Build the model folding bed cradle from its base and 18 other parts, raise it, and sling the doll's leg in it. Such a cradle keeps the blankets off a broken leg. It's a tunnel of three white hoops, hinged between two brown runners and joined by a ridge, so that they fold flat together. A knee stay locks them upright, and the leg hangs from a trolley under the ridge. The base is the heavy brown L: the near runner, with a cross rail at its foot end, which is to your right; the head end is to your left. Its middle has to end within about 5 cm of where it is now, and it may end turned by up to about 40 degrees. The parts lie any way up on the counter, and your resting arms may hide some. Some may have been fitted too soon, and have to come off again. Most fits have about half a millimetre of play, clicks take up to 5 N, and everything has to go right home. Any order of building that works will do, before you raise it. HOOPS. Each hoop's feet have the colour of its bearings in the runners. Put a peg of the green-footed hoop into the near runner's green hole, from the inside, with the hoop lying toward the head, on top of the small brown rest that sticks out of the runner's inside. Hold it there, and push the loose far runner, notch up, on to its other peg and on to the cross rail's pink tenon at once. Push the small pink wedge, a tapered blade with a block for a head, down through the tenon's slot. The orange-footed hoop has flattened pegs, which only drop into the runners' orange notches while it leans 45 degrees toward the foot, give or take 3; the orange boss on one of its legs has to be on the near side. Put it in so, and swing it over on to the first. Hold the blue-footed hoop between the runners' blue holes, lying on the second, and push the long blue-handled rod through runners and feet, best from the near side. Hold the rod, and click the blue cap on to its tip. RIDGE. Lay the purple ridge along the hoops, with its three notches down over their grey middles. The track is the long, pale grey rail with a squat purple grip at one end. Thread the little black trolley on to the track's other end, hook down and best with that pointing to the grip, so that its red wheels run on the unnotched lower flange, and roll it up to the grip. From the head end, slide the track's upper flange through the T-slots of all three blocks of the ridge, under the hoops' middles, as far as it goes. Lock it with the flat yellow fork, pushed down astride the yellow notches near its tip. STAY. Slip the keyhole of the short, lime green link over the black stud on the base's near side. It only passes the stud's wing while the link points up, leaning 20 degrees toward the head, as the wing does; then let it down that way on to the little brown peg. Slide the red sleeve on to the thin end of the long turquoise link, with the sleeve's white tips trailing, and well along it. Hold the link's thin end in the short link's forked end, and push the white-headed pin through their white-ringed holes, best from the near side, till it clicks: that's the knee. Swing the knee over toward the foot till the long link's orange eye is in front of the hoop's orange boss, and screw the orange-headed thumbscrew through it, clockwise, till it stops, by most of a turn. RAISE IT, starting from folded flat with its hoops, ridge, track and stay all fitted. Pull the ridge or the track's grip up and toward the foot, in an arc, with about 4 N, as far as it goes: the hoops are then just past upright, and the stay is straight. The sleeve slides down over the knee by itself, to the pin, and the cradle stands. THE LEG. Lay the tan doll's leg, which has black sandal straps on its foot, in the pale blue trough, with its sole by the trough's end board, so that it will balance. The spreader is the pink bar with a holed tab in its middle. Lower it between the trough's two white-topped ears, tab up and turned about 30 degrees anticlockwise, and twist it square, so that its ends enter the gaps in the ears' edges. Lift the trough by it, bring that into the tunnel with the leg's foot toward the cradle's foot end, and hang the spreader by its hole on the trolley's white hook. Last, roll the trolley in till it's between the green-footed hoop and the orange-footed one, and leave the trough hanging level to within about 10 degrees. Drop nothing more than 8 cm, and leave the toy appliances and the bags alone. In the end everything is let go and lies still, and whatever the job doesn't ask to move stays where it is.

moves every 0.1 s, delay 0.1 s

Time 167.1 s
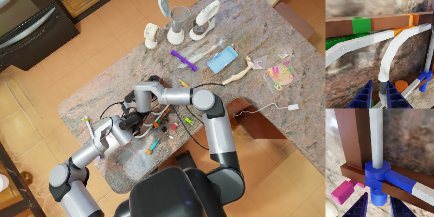C580 R487736333518585549446550432031e540656283 L484731288534584543553446565021e410672215

R486477511501500502500
R492478510
R506476511499500504500
R518473512498500506500
R517480509499500505500
